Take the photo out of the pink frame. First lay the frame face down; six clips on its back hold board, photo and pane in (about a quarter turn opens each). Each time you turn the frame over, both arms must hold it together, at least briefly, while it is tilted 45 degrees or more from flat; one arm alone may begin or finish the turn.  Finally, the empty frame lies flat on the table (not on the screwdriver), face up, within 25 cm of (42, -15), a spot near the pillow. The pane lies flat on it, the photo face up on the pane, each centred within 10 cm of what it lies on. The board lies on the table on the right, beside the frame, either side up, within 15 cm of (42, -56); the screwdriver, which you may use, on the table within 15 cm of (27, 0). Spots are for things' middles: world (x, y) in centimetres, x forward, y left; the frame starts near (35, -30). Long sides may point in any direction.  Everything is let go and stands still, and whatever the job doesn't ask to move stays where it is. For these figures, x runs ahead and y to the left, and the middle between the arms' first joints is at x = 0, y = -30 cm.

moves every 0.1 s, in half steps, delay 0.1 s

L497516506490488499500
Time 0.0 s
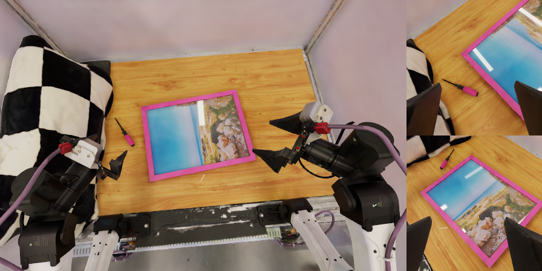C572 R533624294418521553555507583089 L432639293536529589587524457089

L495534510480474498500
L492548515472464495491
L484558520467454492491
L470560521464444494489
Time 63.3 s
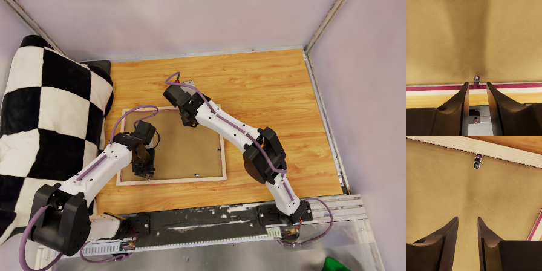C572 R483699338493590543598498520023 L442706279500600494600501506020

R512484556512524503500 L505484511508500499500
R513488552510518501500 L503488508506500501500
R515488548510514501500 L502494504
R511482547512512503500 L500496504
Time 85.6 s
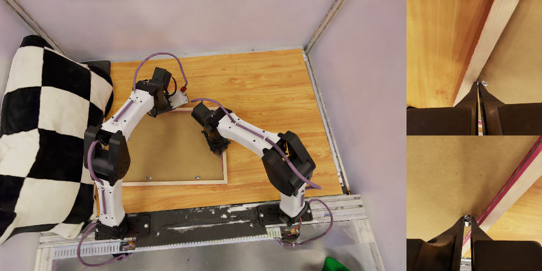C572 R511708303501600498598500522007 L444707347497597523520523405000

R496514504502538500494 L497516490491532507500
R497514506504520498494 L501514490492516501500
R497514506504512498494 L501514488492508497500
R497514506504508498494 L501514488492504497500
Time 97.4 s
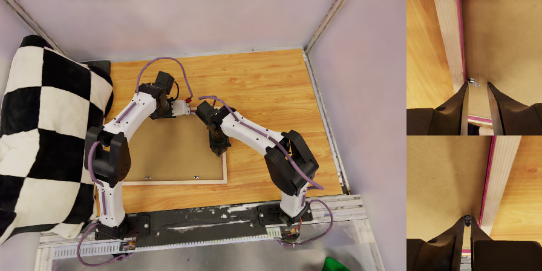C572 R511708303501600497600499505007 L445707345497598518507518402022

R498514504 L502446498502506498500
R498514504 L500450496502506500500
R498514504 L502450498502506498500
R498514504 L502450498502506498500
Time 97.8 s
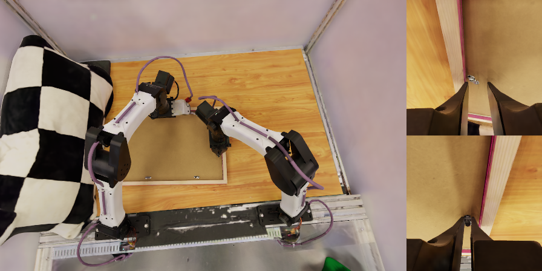C572 R511708303501600497600499505007 L445707345497598517506518402022

R498514504 L502452498504506498500
R498514504 L502460498
R498514504 L500472498
R498514504 L502490500
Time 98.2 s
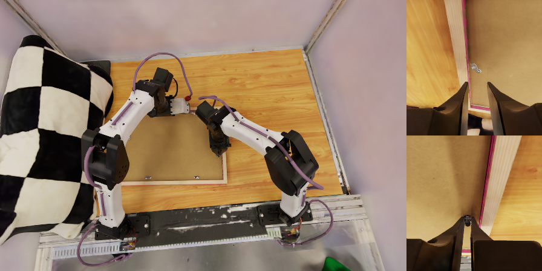C572 R511708303501600497600499505007 L445700345498598520504520402022

R498514504 L502504500
R498514504 L500510500
R498514504 L500510500
R498514504 L502510500
R498514504 L500510500
R498514504 L500510500
R498514504 L500510500
R498514504 L500510500
R498514504 L500510500
R498514504 L500510500
R498514504 L500510500
R498514504 L500510500
R498514504 L500510500
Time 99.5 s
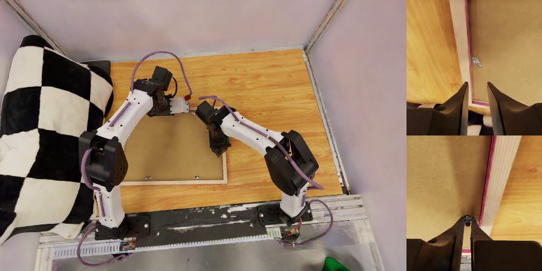C572 R511708303501600497600499505007 L445699345498598520504520402022

R498514504 L500510498
R498514504 L500508498
R498514504 L500504498
R498514504
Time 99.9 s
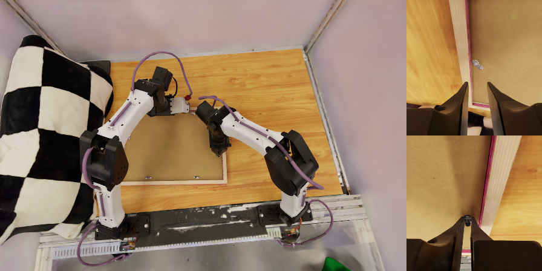C572 R511708303501600497600499505007 L446701345498598520504520402022

R498514504
R498514504
R498514504
R498514504 L500500498499458492500
R498514504 L500500498500416482500
R498514504 L500498498499378474500
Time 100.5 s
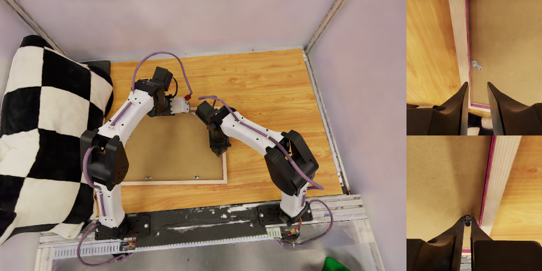C572 R511708303501600497600499505007 L446701345498598519515519403022

R498514504 L496492498499358470500
R498514504 L495488493499346468500
R498514504 L495488489499342468500
R498514504 L499490488498340466500
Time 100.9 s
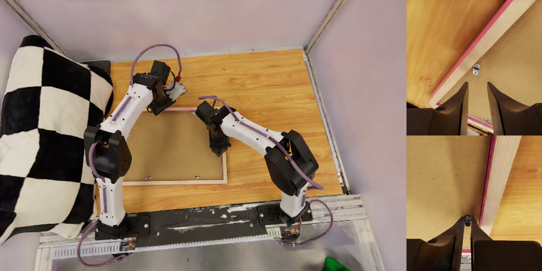C572 R511708303501600497600499505007 L445702346499598520573514433022

R498514504 L503492488498340466500
R498514504 L505490492500340466500
R498514504 L504490496500338466500
R498514504 L504494504501380474500
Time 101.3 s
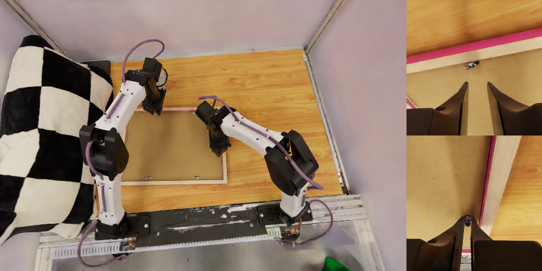C572 R511708303501600497600499505007 L445702345499598518600501499022

R498514504 L499498506500420484500
R498514504 L497498512503456490500
R498514504 L494502515503474494500
R498514504 L492506517502484496500
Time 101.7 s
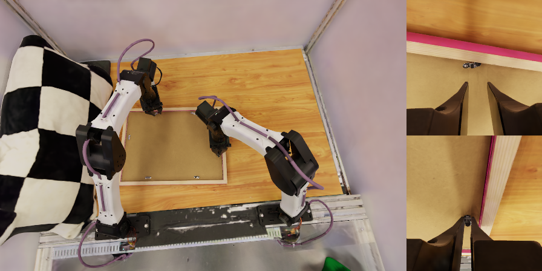C572 R511708303501600497600499505007 L446703345500599517595494530022

R498514504 L488512521502488498500
R498514504 L488514523504490500500
R498514504 L491510525506492501500
R498514504 L493506525508494499500
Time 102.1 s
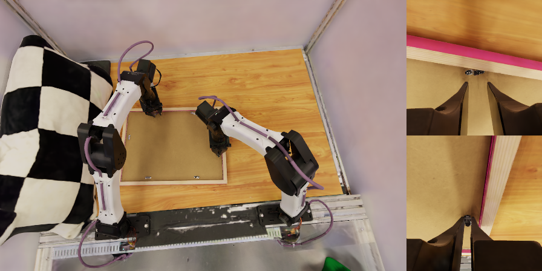C572 R511708303501600497600499505007 L445707345500599514594495533022

R498514504 L496504524508494499500
R498514504 L494502521508494499500
R498514504 L494508519508496501500
R498514504 L494512517506496501500
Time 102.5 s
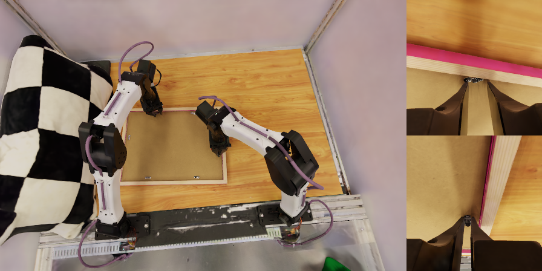C572 R511708303501600497600499505007 L445708346501599516594494533022

R498514504 L492514515506496501500
R498514504 L492514515506496501495
R498514504 L492514515506496501495
R498514504 L494514515506496501500
R498514504 L496514516506496501500
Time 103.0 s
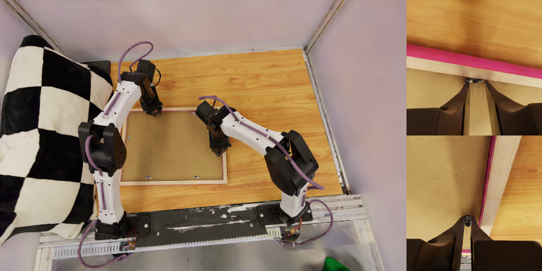C572 R511708303501600497600499505007 L444708346501599516594494533018

R498514504 L496512516506496501500
R498514504 L496512516506496501500
R498514504 L496512516506496501495
R498514504 L496512516506496501495
R498514504 L496512516506496501500
R498514504 L498512516506496501500
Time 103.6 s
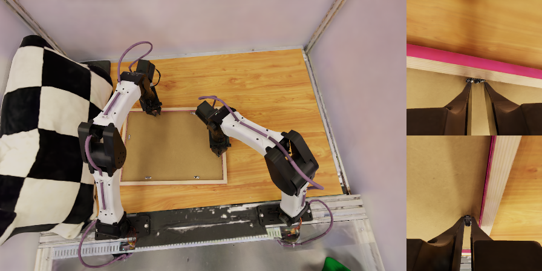C572 R511708303501600497600499505007 L444708346501599516594494534014

R498514504 L498512516506496501500
R498514504 L498512516506496501500
R498514504 L498512516506496501494
R498514504 L498512516506496501494
R498514504 L500512516506498501500
R498514504 L503512514506498501500
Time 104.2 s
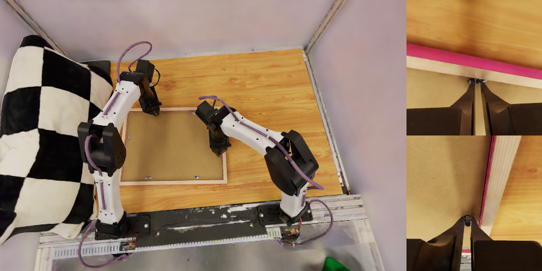C572 R511708303501600497600499505007 L443708346500599516594494534006

R498514504 L503512514506498501500
R498514504 L502512516506498501500
R498514504 L502512516506498501495
R498514504 L500512516506498501495
R498514504 L502512516506498499500
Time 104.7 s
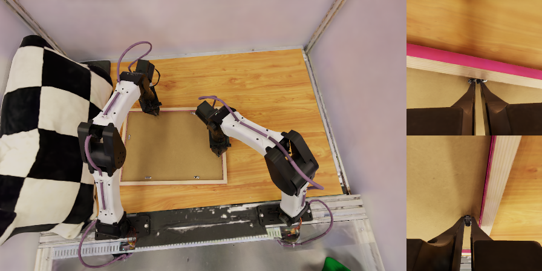C572 R511708303501600497600499505007 L443708346500599516594495534005

R498514504 L500512516506498499500
R498514504 L502512516506498499500
R498514504 L504512517506508501497
R498514504 L508512517506518503497
R498514504 L508512517505546509497
R498514504 L504512517505574515497
R498514504 L502512518507566515497
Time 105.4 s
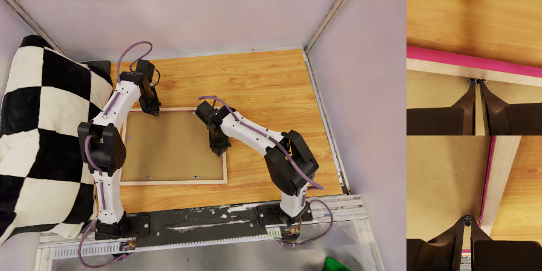C572 R511708303501600497600499505007 L443708346501599516597495523004

R498514504 L500512518507548513497
R498514504 L500512520507526509497
R498514504 L500512520507516507497
R498514504 L500512520505512507497
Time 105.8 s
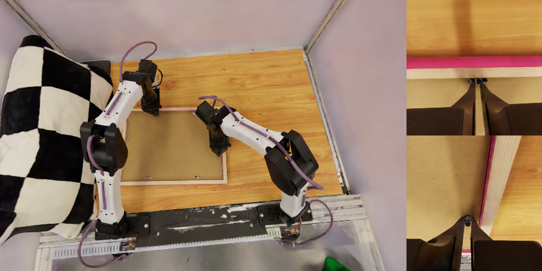C572 R511708303501600497600499505007 L444708346502599515600497506004

R498514504 L500512522505510507497
R498514504 L500512522506508505497
R498514504 L500512520508506505497
R498514504 L500512522508506505497
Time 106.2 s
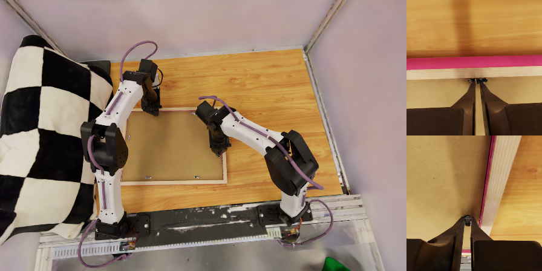C572 R511708303501600497600499505007 L444708346501599515600498505004

R498514504 L500512522508506505497
R498514504 L499506510508506505514
R498514504 L500500500508506505511
R498514504 L500496500508506505509
R498514504 L492492499505504507500
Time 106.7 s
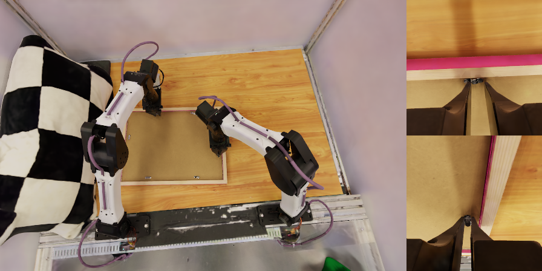C572 R511708303501600497600499505007 L445708346502599517600497504015

R498514504 L492480499503504506500
R498514504 L490466499501504506500
R497512514504498500494 L490446499501504506500
R496512524504496500494 L490428499501504506500
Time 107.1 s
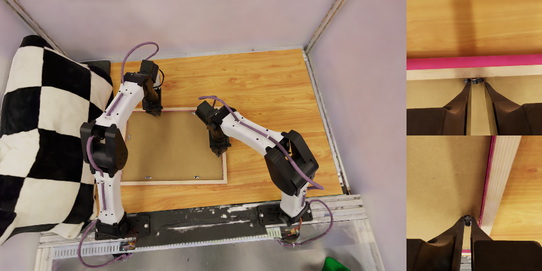C572 R511708303501600497600499505007 L445707346502598517600497504015

R492510533504494500494 L492416497501504506500
R491508543504492500494 L491418489499504506500
R487508551504490500494 L484416484502494496500
R486506559506492501494 L477410486508484485500
